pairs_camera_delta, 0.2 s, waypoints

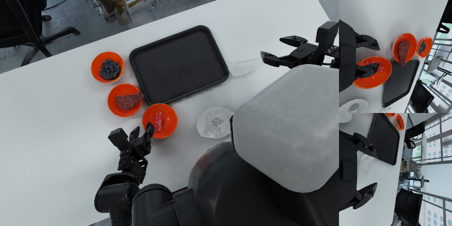R 383 -261 748, -46 -54 71, 82 -56 11, 92. L -112 56 839, 3 -54 84, 88 -38 -28, 47. Camera 884, -1 -18 -98

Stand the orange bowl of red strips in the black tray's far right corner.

L: position x=+0 y=-3 z=+5 grip=-45
